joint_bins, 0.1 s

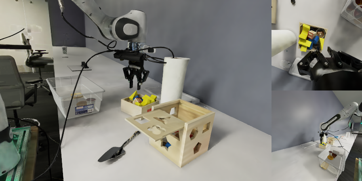R joints 6 8 5 -118 -1 127 -22, 566 102 110, 0 1 -100, -56 83 1, 40. Camera 209 -628 359, 42 85 -31, 90 -43 5

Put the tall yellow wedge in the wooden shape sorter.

129 128 127 128 128 128 128 121
